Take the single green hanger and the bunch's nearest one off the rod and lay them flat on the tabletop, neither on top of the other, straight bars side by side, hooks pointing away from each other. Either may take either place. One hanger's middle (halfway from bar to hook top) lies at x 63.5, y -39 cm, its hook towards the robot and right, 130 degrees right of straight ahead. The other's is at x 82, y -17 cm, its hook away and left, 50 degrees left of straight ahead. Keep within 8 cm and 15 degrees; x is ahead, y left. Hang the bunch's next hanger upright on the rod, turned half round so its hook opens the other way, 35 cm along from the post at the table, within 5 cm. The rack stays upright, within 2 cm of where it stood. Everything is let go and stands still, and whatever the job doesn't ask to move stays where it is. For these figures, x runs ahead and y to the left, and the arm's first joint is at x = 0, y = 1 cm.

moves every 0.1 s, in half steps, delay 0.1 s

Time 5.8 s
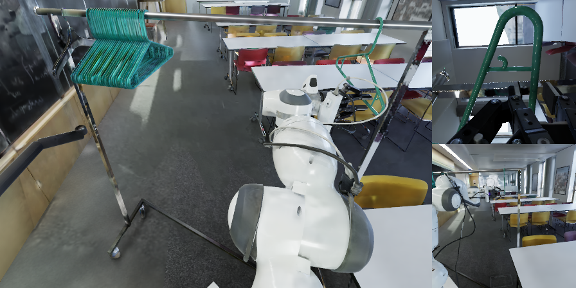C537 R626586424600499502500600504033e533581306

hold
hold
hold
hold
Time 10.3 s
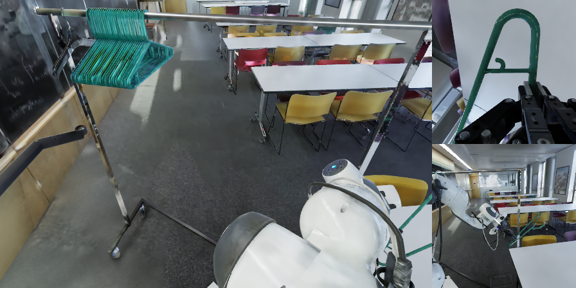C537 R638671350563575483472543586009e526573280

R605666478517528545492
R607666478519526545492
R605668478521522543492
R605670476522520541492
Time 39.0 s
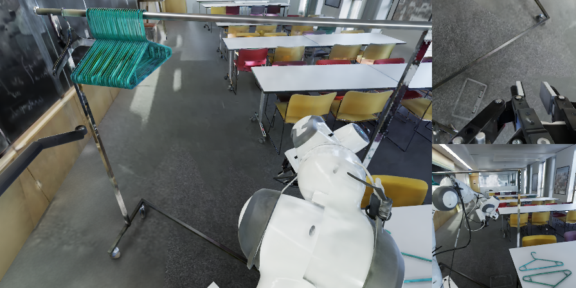C537 R561664417453583529459450576026e535577297

R361390582525482523500
R359388582527482524500
R359388582527482524500
R358386580528484526500
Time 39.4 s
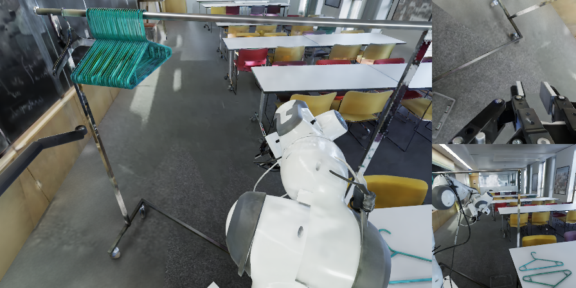C537 R538650428442574533458437566026e531577297

R358386578528484526500
R358384578530484528500
R358384578530482530500
R358384580530484530500
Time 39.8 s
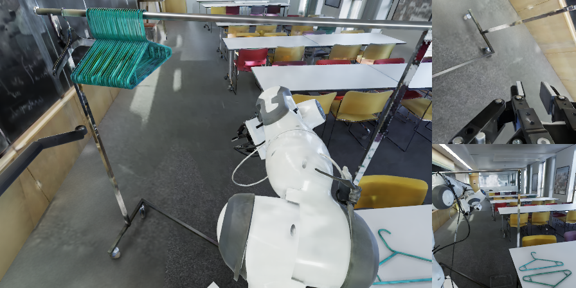C537 R515635436431563536460425553026e528577298

R359384582532484532500
R361384584532486534500
R361384586534486536500
R361384586534488536500
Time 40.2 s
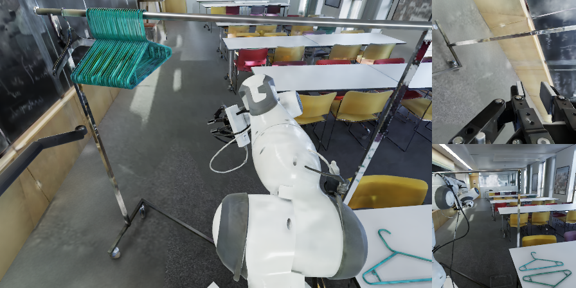C537 R491619443420548536465414537026e527578301

R361382584536488538500
R361380582536488540500
R368382578534490540500
R376386575534492540500
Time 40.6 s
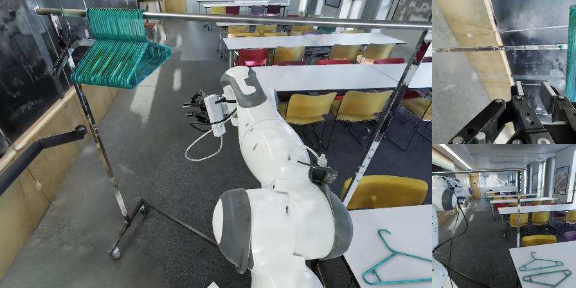C537 R467604450411529535477405519026e527580308

R398398570530494538500
R416410567526496535500
R443428559520498531500
R463440556516500525500
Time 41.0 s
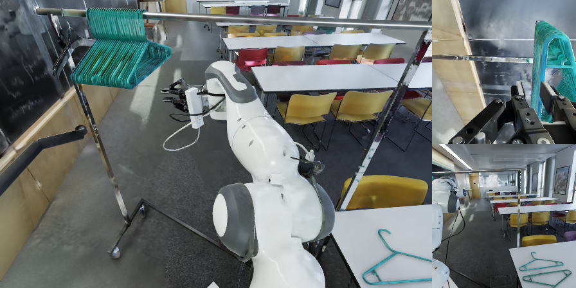C537 R448591455406512532489401504026e526585315

R487458549509502519500
R502470542505504516500
R512478537503506512500
R514482533503506512500
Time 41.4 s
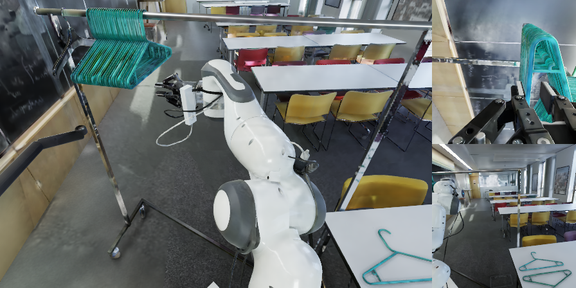C537 R443587457405505530494400499026e526588320

R514484531501506510500
R514486529501506510500
R512490525500506508500
R507494520500504506500
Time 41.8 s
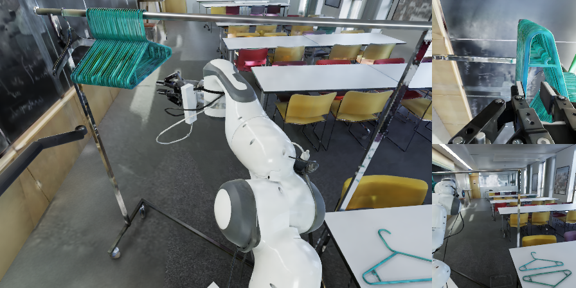C537 R444586459405502532497400498026e527589321

R503496510
R500498504
hold
hold
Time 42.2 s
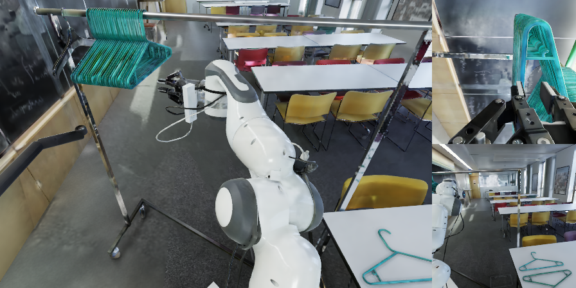C537 R445585462406499533500400498026e527590323

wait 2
R500502496
R484502505
R469502514
R445500525498500498500
R428502536
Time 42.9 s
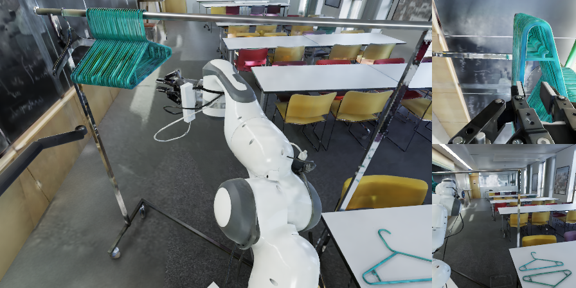C537 R442584462406499534500400498026e526591324

R428504538494498498500
R436504540494498498500
R452502537494498500500
R466502534494500500500
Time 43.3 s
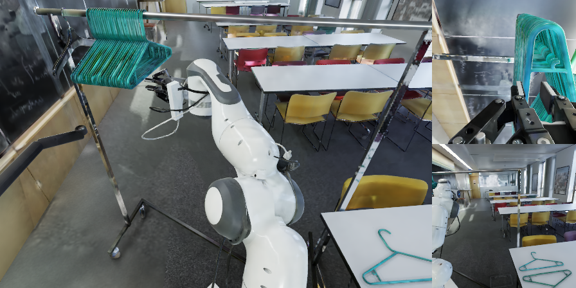C537 R431585466406501534498400497026e521595329

R474502530
R475502525
R485502519
R493502514
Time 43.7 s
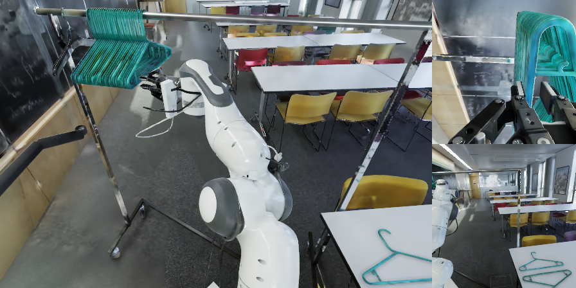C537 R426584469406500534499400498026e517599333

R501504512
R505506510
R504506508494500498500
R504508508494500498500
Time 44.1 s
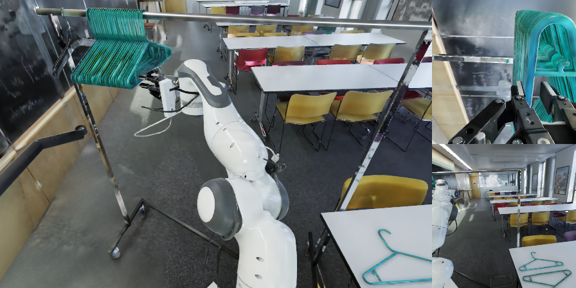C537 R425584469406500534500400498026e516601334

R502506506
R500504504
hold
hold
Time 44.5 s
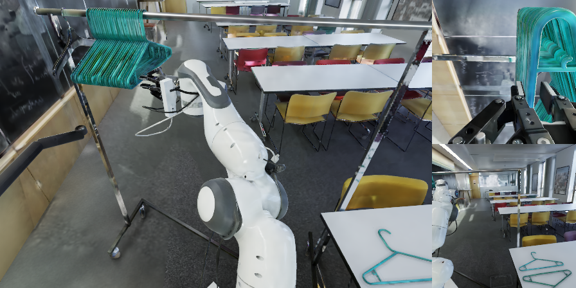C537 R425585470406501534499400500026e516601335

hold
hold
hold
R502500498500498500474
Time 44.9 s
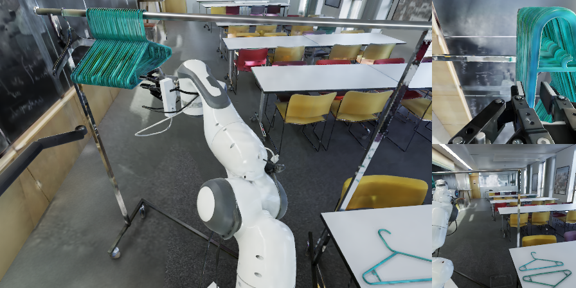C537 R425585471406501534499400500026e516602335

R502500498500498500474
R502500498500498500476
R500502496500498500486
R500504496500498500492
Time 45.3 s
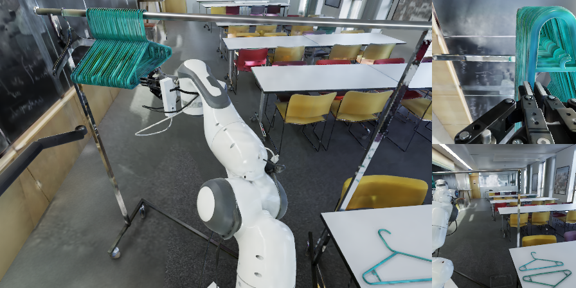C537 R425584471406501534499400500009e516602335

R500504496500498500492
R500504496500498500492
R500504498
R500504498
R502504498
R502504500
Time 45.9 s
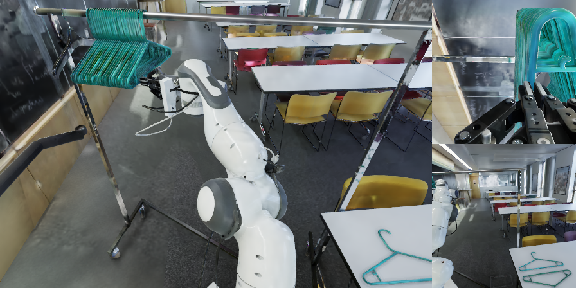C537 R425584470406501533499400500008e516602335

R502504500
R500506500
R502488498
R506470496
R521456491
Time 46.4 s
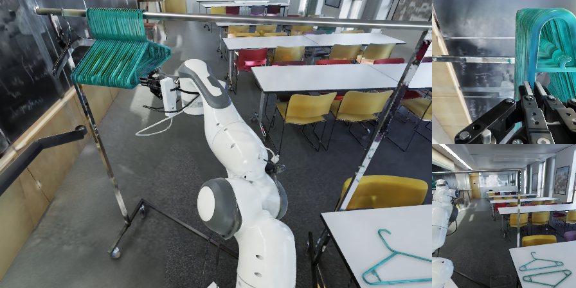C537 R425584470406501533499400500008e516602335

R537444486
R571448476
R600454464
R622466455
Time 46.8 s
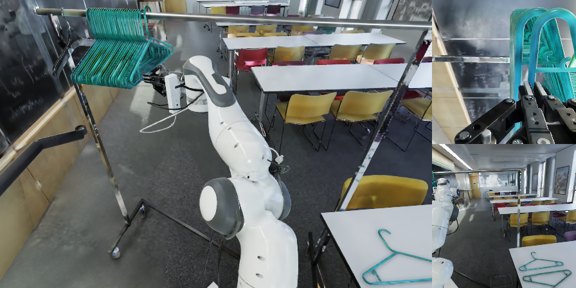C537 R431580469405500532500400500008e519600334

R629476446
R643486437
R652492433502506496492
R664496432504506496492
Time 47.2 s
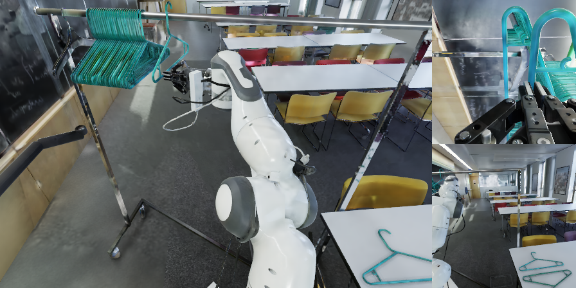C537 R453577465405500531501400502008e528594327

R670496430504506496492
R672496432504506496492
R672496434504506498492
R671494438506508498492
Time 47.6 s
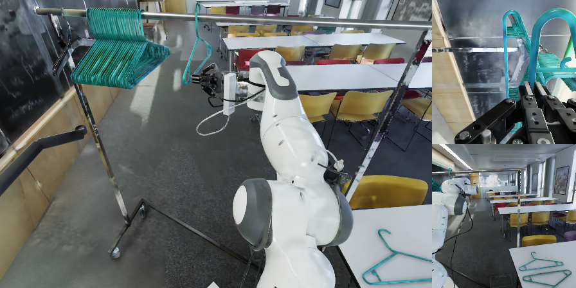C537 R481577457405501531500400503008e536587317

R669492440506508500492
R667490442508506500492
R667486444508506500492
R667484448508506500492
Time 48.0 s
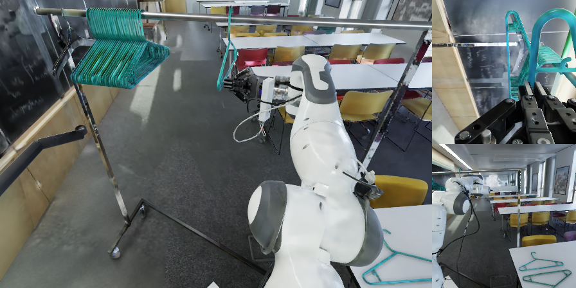C537 R510579448406502533500400504008e543585310

R667480450508506500492
R668476454510504499492
R670474460510502501492
R662478466508500502492
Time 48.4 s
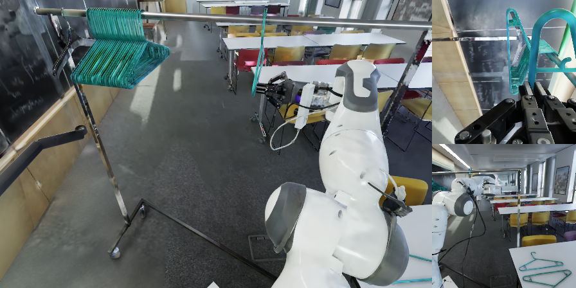C537 R534579441406502535500400504008e549586307

R655480473506500502492
R627484482
R603484488
R568496500
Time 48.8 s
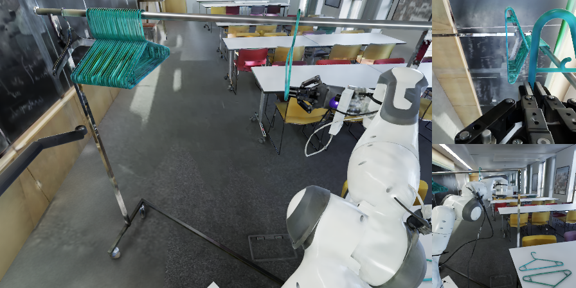C537 R560580433407500536501400503008e560593309

R543506510
R521516517
R509520519
R501508518506500498492
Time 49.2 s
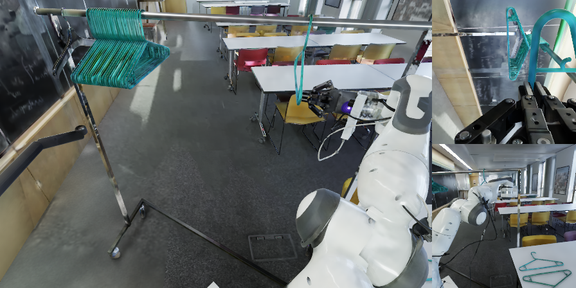C537 R569583433407499536502400503008e565598311

R497502514506500496492
R497500512504502496492
R497500512504502496492
R497500512504502496492
